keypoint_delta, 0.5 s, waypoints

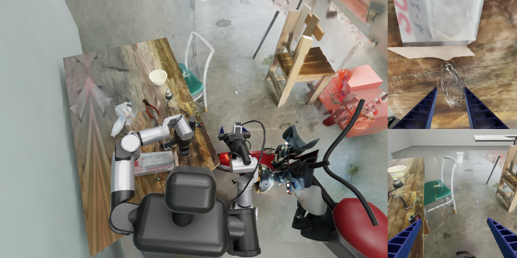R 227 994 640, -8 25 96, 100 0 9, 103. L -39 1136 548, -4 100 -1, -21 0 98, 45. Camera 1185, 1 85 53, 100 -2 0

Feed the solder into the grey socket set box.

L489503502503501486500501515
